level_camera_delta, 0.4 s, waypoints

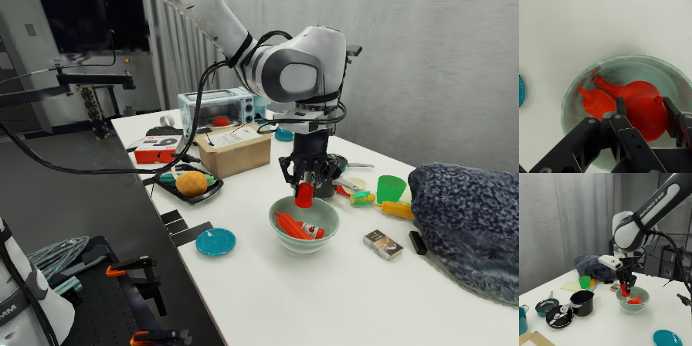R 110 344 500, -3 100 -6, 100 3 8, 38. Camera 470, 0 50 87, 100 0 0

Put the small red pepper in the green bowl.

R501493505507503497462
